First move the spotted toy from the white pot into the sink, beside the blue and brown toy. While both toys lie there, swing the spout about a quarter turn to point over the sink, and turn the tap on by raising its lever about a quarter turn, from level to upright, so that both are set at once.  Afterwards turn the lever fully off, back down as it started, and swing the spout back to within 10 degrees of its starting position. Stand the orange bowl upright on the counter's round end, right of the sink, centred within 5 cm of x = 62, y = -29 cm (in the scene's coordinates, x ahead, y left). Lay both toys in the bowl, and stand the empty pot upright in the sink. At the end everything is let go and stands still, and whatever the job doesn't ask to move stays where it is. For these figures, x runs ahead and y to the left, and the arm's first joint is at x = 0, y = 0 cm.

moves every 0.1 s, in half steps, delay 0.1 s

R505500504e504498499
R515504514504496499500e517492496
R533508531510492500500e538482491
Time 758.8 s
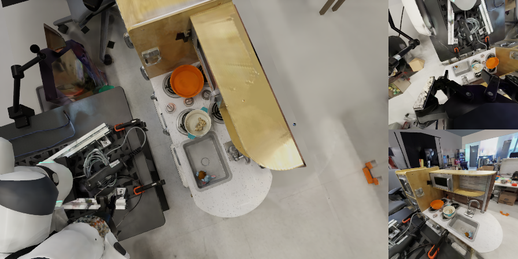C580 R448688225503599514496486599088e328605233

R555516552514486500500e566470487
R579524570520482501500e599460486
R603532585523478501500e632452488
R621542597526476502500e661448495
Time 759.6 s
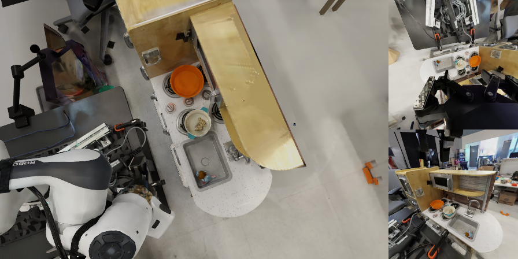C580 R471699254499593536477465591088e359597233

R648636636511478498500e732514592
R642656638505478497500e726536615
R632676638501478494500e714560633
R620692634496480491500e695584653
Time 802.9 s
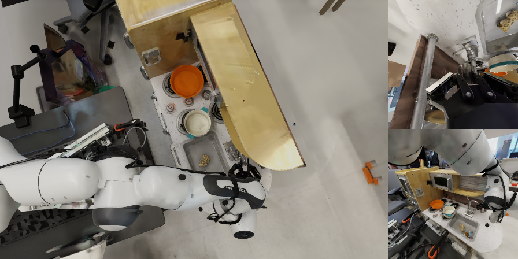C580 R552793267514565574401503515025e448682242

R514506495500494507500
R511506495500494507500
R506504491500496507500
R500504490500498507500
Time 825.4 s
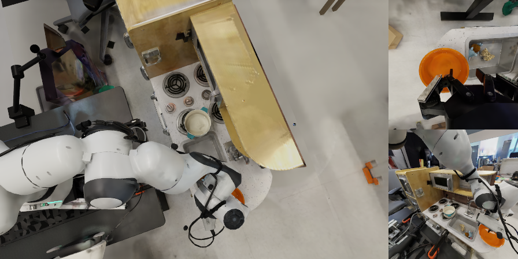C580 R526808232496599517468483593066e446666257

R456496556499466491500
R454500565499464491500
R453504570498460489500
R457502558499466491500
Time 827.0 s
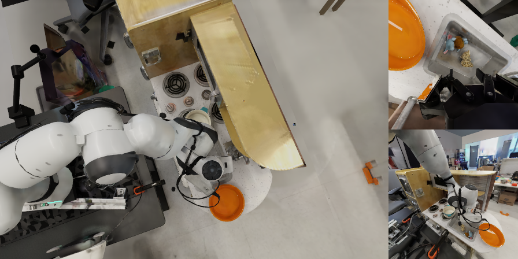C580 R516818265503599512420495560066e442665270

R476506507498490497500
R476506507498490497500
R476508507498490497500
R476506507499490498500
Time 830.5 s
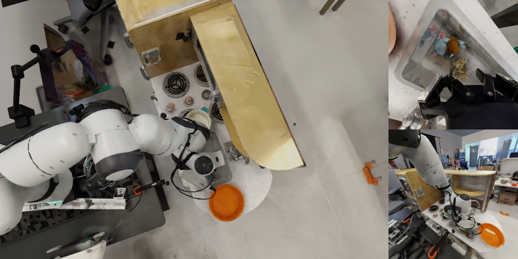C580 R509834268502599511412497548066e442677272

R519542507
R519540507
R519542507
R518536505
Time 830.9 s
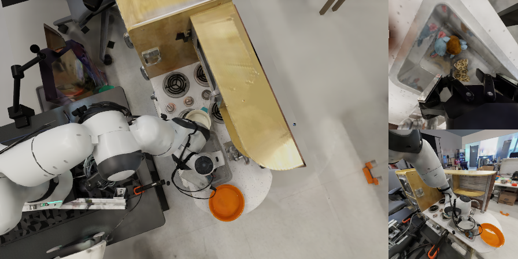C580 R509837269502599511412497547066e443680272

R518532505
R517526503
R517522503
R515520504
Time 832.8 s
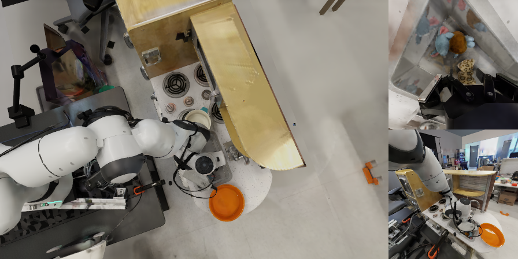C580 R512841269505599512412499548066e443686270

R496496501500500500460
R496496501500500500460
R496496498500500500460
R496496498500500500460
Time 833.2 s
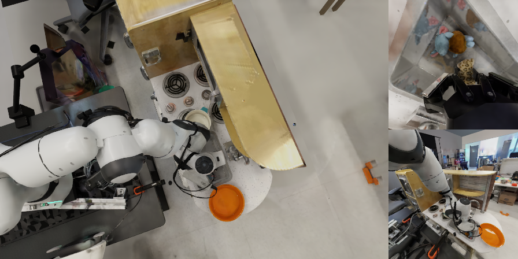C580 R512841270505599512412498548034e443686270

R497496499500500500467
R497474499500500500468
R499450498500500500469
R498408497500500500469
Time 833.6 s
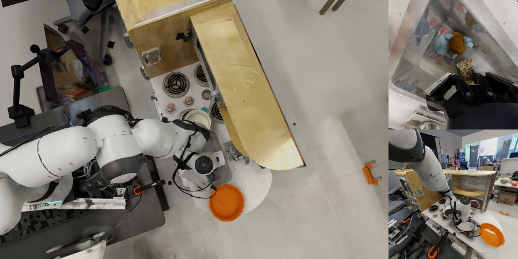C580 R511840269505599511413499548031e443683270

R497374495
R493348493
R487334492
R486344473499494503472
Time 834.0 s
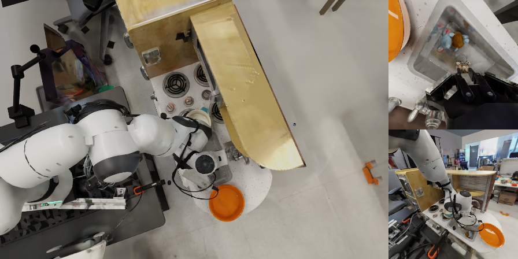C580 R514822269507599511413501550022e442668271

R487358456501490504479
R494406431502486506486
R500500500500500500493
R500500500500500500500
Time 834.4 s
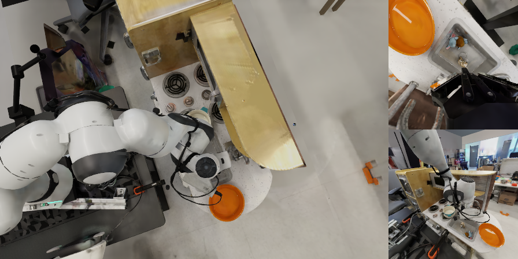C580 R515805264508599511413502548002e439654271

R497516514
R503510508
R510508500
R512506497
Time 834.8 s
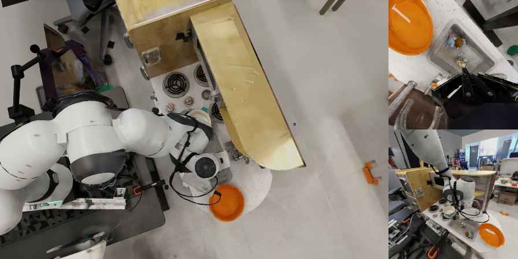C580 R513806265507599511412501547000e439653270

R512506497
R512506497
R512510497499510498540
R512512499500518500540
R511518502500532500540
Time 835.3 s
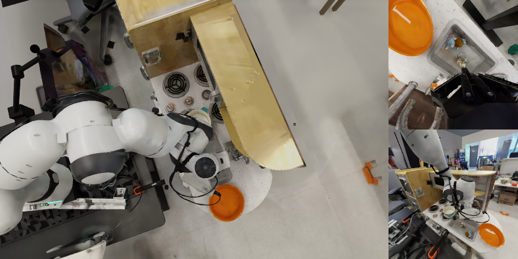C580 R513806265507599511413501550008e439653271

R512522507502542499540
R512526511502548499540
R514528510503552501540
R516528509503552501536
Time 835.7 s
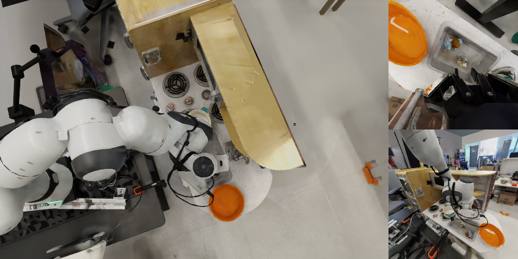C580 R513807265508599510425499567045e439654272

R517528508503554501527
R518528509503554501518
R518528509500554500509
R517528510500554500500
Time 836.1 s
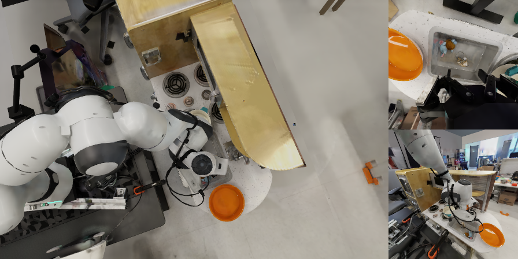C580 R513810266510599509446497584076e438657275

R517528510500554500500
R517528510502552499500
R516528509503552501500
R517528508503554501500
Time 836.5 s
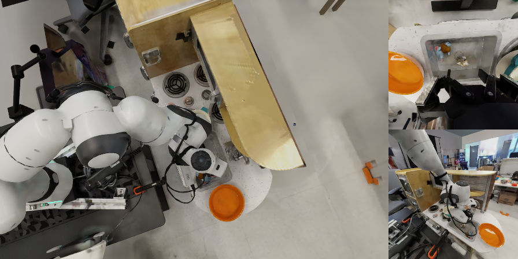C580 R513813268511599507475496597076e437661280

R517528508503554501500
R516528509503552501500
R513528513503550501500
R512526511503544501500
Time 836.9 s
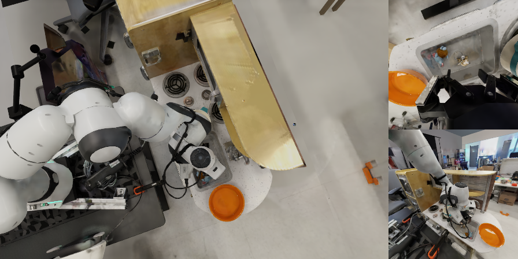C580 R514815268512599504502495600076e436664282

R512524511503538501500
R511522509503528501500
R512518507503522501500
R512516507503512501500
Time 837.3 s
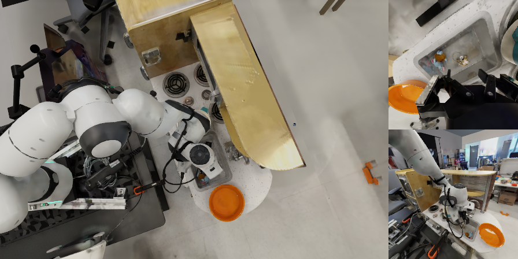C580 R514817269513599503519495598076e435666285

R511512505503506501500
R509510506
R509510506
R509510506
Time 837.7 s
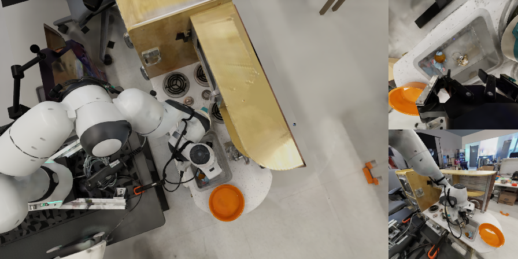C580 R515817269513599502522495597076e435667285

R507510507
R503508505
R501506504
hold
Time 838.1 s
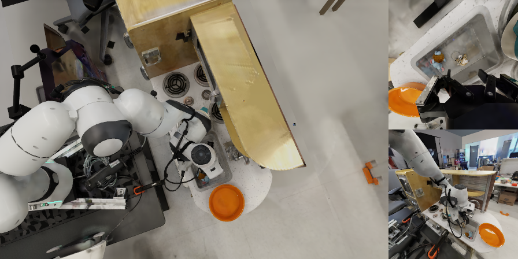C580 R515818270513599503522494597076e435669285

hold
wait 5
R498500501500492500500
R497504502498484501500
R495510503497468499500
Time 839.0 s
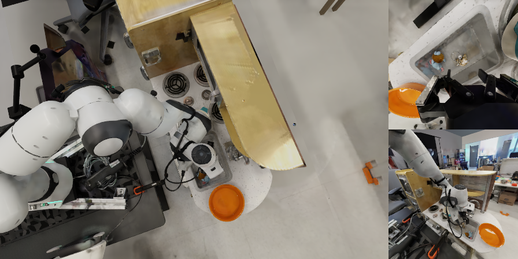C580 R515819270513599503521494598076e435669285

R496516505496454501500
R495522506494446499500
R497526507494442499500
R499526506494442499500
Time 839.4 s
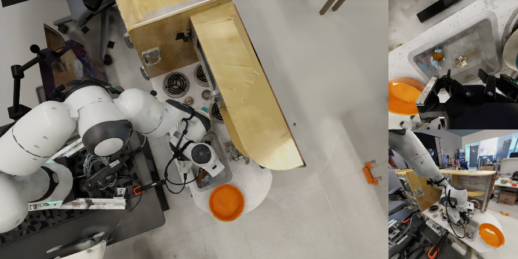C580 R514820271511599504500496600076e436670285

R502526503494444499500
R507532500495454496500
R510540500495462496500
R512554499497472495500
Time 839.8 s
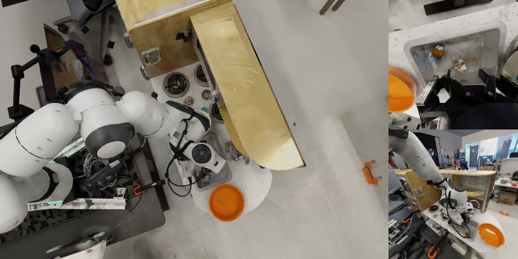C580 R513824272510599505478497598076e436673284

R513562498497482495500
R515554497497488495500
R517550496497490495500
R519544499498492494500
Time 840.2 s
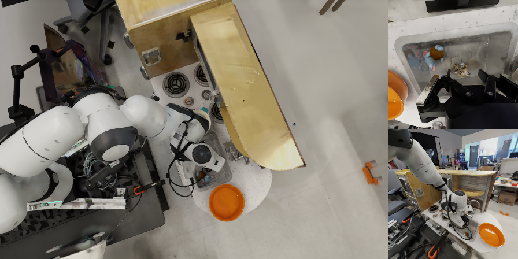C580 R512830272509600505473498596076e437678283

R519538499498494494500
R519534499498494494500
R518528498498494494500
R518526498499496496500
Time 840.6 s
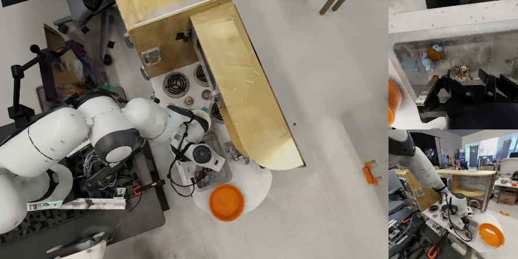C580 R513836272509599504472498596076e437684282

R518524498499496496500
R515524497
R513524498
R512518499
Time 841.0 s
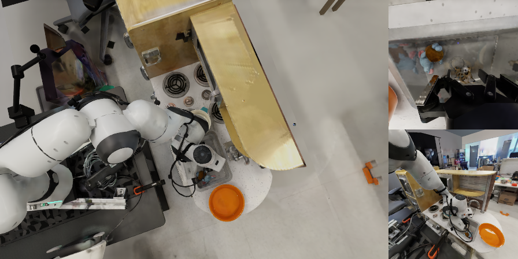C580 R514839272509599505471498596076e437687282

R512512499
R512508499
R512504499
R511504498
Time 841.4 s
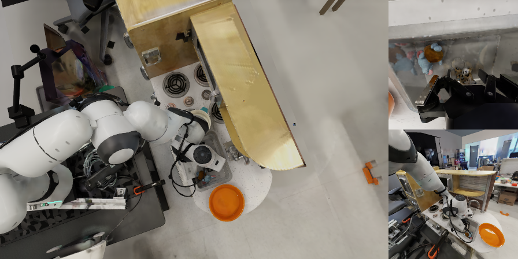C580 R514840273509599505470498595076e437688281

R509504496
R505504497
R503502498
hold
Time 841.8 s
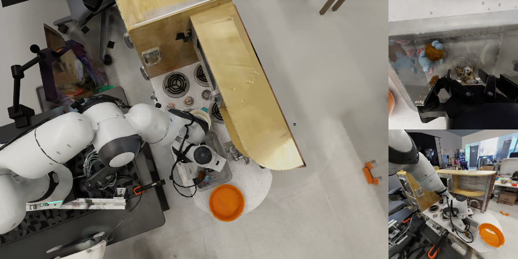C580 R515840272511599505470499595076e438688280

hold
hold
hold
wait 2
R498500501500500500460
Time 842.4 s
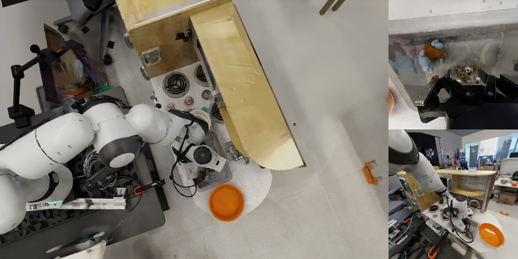C580 R515840272511599505470499595076e438689279

R498500501500500500460
R498500501500500500460
R497500499500500500460
R497500499500500500460
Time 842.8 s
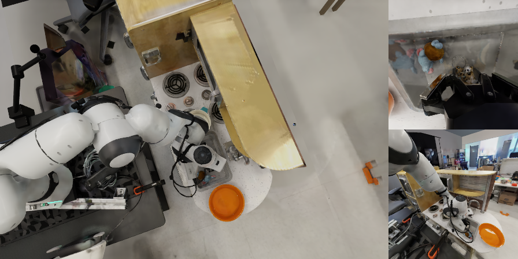C580 R515840272511599505470499595049e438689279

R498500501500500500460
R498500501500500500461
R497500499500500500461
R497476499500500500462
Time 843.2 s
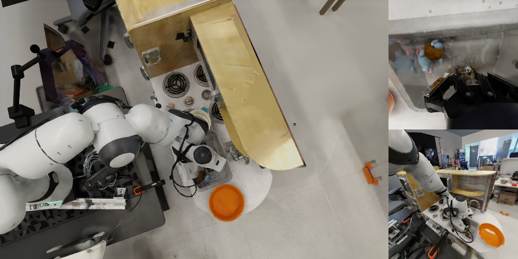C580 R515840272511599505470499595039e438688280

R496452498
R493408497
R489366498
R483334497
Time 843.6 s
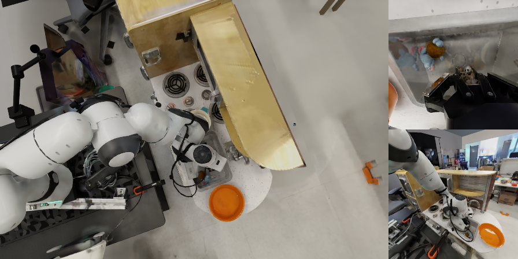C580 R517836272513599504471500596039e438685280

R475316495
R466358496502498506490
R460372481503504508490
R461380464503510508490
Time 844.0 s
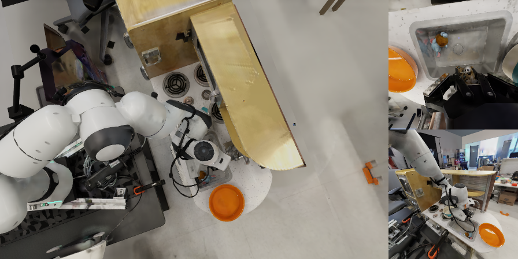C580 R520816272516599503472501596039e437668283

R472412434503522505490
R483436417505534504490
R486462430508532504490
R493480425509536503490
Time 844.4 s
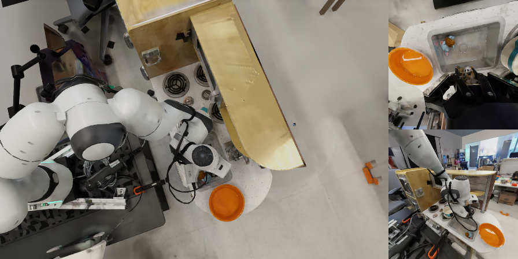C580 R519804264517599500482503598039e435658282

R499488423510540500490
R502488438510534500490
R507490432509536499490
R513492426508540497490
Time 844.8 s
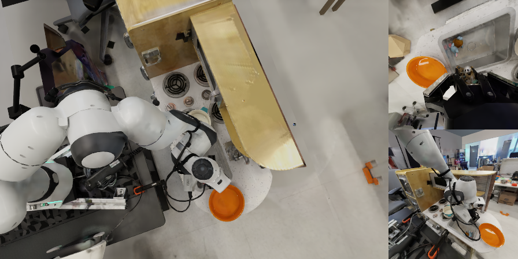C580 R521803251518598499501501600039e437657278

R512494439506534498490
R518496430508536497490
R522500425507540496490
R522502437507534496490
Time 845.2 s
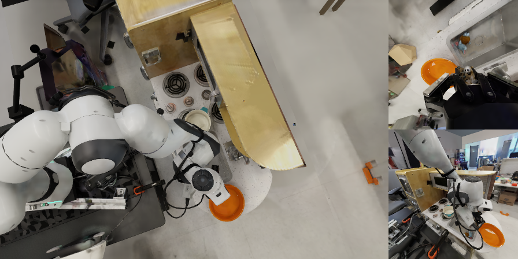C580 R522802240520598496520500598039e439658274

R528504430507536496490
R532504425507540496490
R528504438507534496490
R527530450507528496490
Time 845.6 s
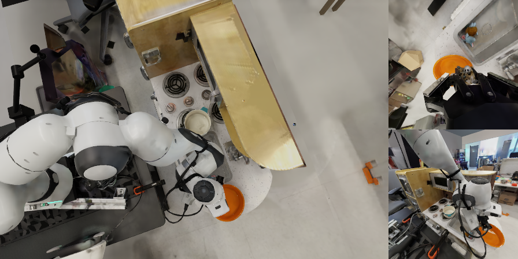C580 R525802229522597492537499593039e441661271

R526554463508522497490
R520554477506516498490
R517562489506508498490
R515560497507504500490
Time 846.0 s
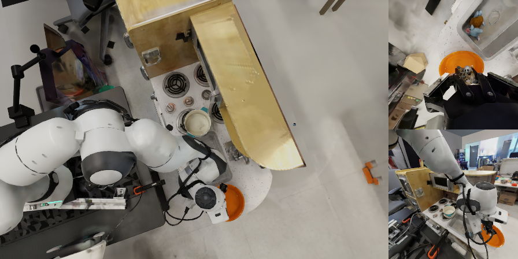C580 R527807224522597491545498589039e443666269

R514548503506502498490
R514542503506502498490
R512536504506502498490
R511530502506502498490
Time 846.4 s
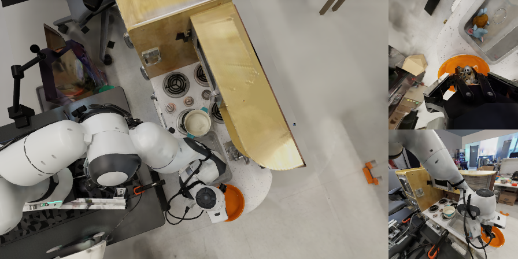C580 R527815224521597492545498589039e444673268

R511526502505502497490
R512520499505504497490
R512518499505502497490
R511518498
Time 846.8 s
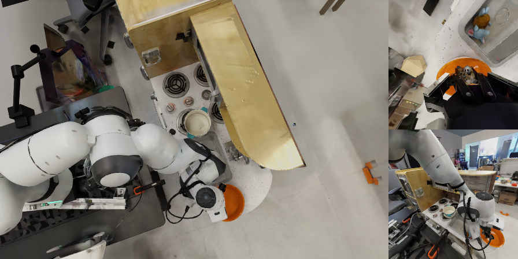C580 R527818224521597492545497589039e444675268

R511518498
R511516498
R511512498503502498520
R511506498503502498520
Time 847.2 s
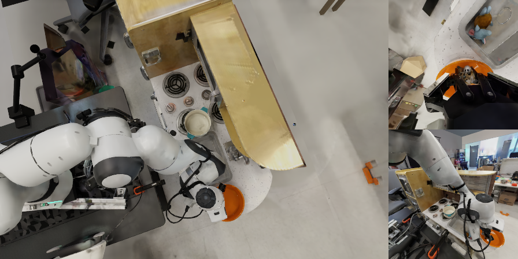C580 R526820224521597492546497589039e444677267

R512504499503502498520
R511500498503502498512
R509500499
R508500497
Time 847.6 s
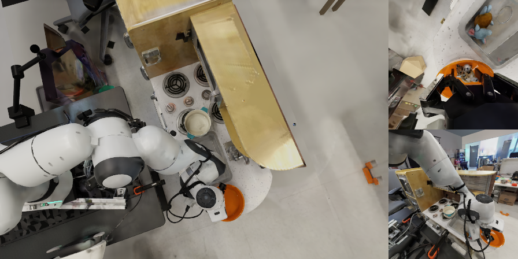C580 R527821224521597492546497589059e444678267

R504502499
hold
R499502503
R498502504
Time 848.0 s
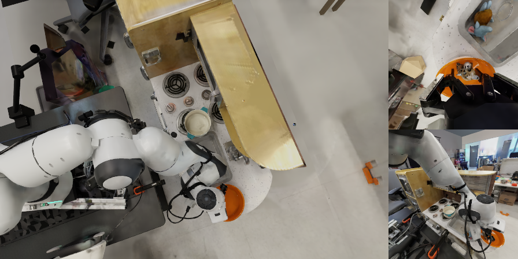C580 R528821223522597493547496588059e445678266

R498500504
hold
hold
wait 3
R498474501
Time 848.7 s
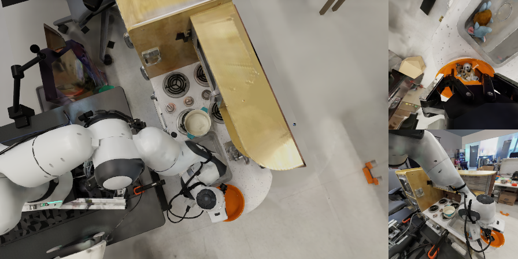C580 R528821224522597493547496588059e445678266

R500450500
R498410501
R492374503
R469380529502502511529
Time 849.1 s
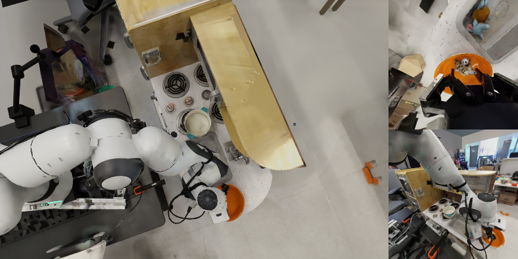C580 R530816223524597493546495589059e444675267

R446400559505502518529
R436434558505502521526
R426468565504506524517
R421492566502508528508
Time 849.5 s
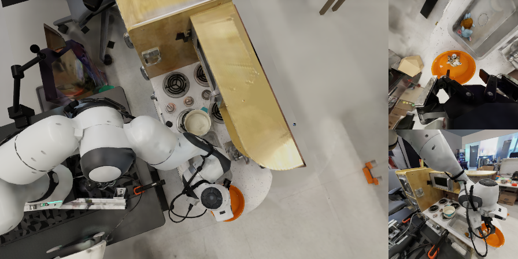C580 R528803232519598498545493589089e441664272

R421504568502508528500
R438500547499508523500
R443512544498508518500
R447522539498508518500
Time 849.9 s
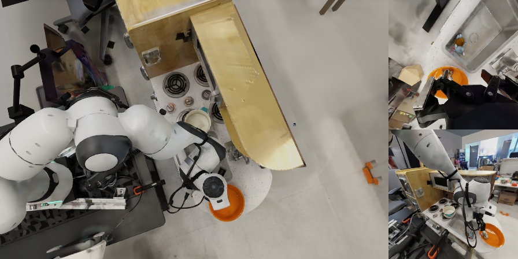C580 R521806242509600501546495589088e439663277

R450532536498508518500
R458530526496508515500
R466536518495506511500
R476536511495506506500
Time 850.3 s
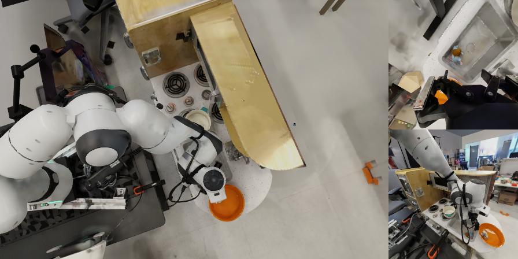C580 R515810249502600503547496588088e438664279

R483536507495506506500
R489534502493506504500
R494530502494506502500
R497524499494504502500
